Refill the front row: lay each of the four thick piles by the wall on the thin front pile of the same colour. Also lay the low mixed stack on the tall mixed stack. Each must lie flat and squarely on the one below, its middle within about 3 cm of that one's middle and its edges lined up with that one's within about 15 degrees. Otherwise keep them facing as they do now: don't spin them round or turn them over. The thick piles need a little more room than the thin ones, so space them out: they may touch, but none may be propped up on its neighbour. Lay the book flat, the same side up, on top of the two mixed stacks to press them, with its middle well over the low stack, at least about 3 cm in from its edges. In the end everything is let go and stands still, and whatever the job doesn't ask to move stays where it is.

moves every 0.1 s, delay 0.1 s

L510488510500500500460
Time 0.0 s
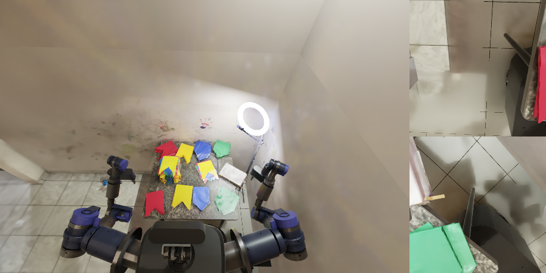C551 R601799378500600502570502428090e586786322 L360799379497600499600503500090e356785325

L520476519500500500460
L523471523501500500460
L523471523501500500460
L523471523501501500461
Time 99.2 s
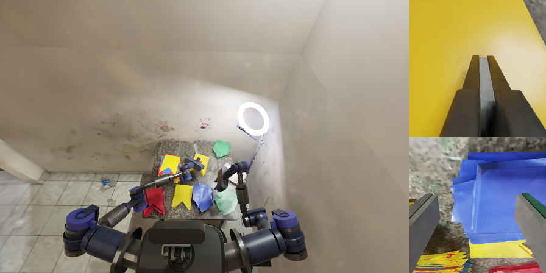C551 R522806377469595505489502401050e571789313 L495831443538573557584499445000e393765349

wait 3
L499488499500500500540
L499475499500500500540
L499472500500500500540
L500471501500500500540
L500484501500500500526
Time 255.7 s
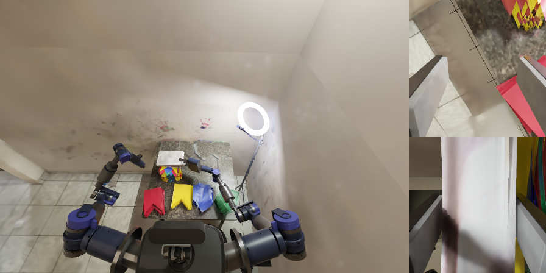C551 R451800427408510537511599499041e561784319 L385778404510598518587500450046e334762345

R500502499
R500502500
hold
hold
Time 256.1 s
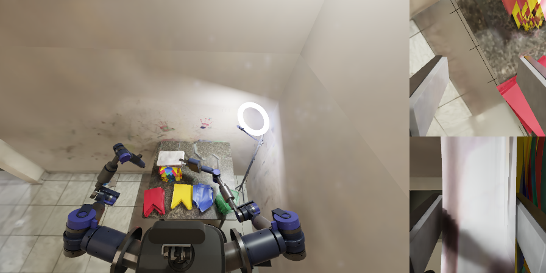C551 R452801428408511537511599499041e561783319 L385778404510598518587500450046e334762345

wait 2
R500500499
R500501499
R500503499
R500503499
hold
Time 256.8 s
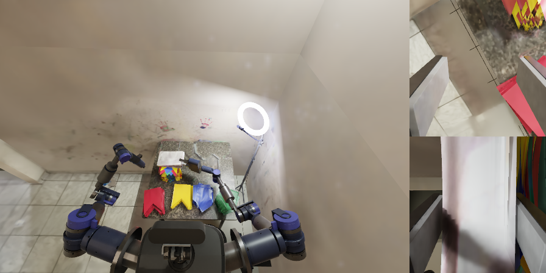C551 R452802428408511537511599499041e561783319 L385778404510598518587500450046e334762345

R500502499
R500502499
R500502499
R500503499
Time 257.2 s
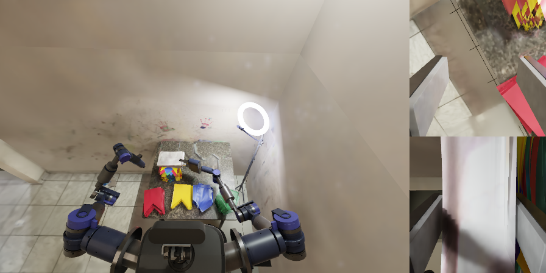C551 R452802428408510537511599499041e560783319 L385778404510598518587500450046e334762345

R500502499
R500502499
R500502499
R499503499e505501501
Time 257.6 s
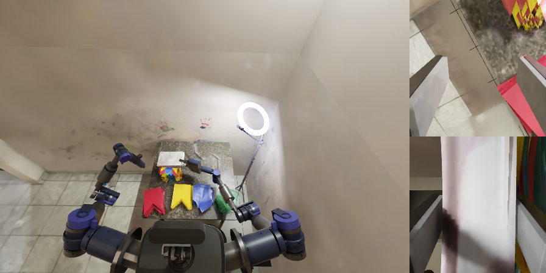C551 R452803427408510537511599499041e560784319 L385778404510598518587500450046e334762345

R500500500
R500500500
hold
hold
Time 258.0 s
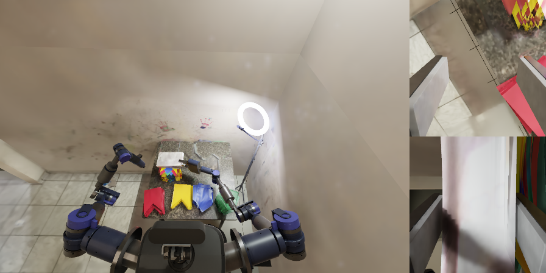C551 R451803427408510537510599499041e561784319 L385778404510598518587500450046e334762345

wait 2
R500500500500500500540
R500500500500500500540
R500500500500500500531
R500500500500500500509
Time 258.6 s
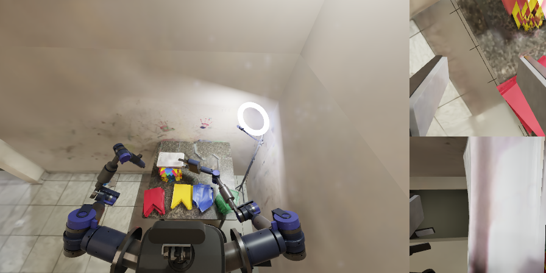C551 R451803427408510537510599499077e561784319 L385778404510598518587500450046e334762345

hold
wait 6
R506500499
R512500499
R513500499
